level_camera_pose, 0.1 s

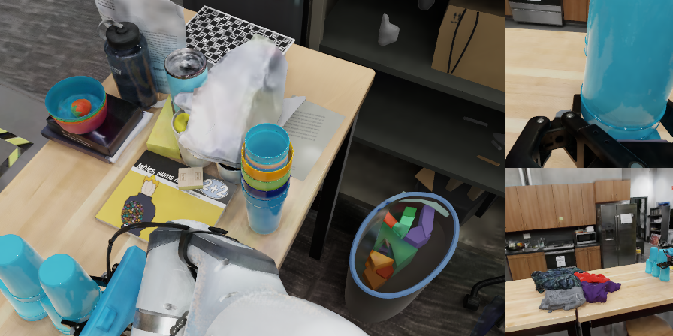R -277 791 299, -86 42 30, 34 1 94, 74. Camera 910, 0 82 58, 100 0 0
R431698325414542530534501594074

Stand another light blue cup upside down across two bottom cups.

R429698326414541530532500595053
